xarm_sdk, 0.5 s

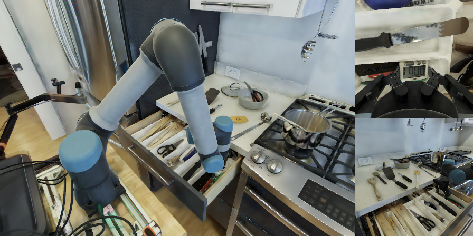R 504 -169 -134, 2 0 -100, 100 -7 2, 77. Camera -68 -505 632, 55 60 -58, 72 -69 -3
arm.set_servo_cartesian([503.9, -169.1, -133.6, 179.1, -0.1, 85.8])
arm.set_gripper_position(771)

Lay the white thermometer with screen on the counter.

arm.set_servo_cartesian([496.4, -169.0, -103.3, 175.3, 0.0, 85.8])
arm.set_gripper_position(660)
